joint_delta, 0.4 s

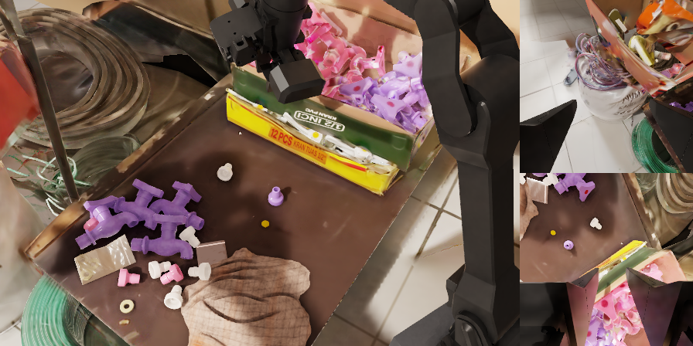R joints 8 115 117 -80 0 -74, 419 -249 195, 21 3 -98, 97 -14 20, 33. L joints 0 70 75 -44 1 0, 352 308 298, 78 -1 -63, 0 -100 2, 86. Camera -49 43 655, 54 -32 -78, -51 -86 0

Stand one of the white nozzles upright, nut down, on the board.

R585641505526507174501
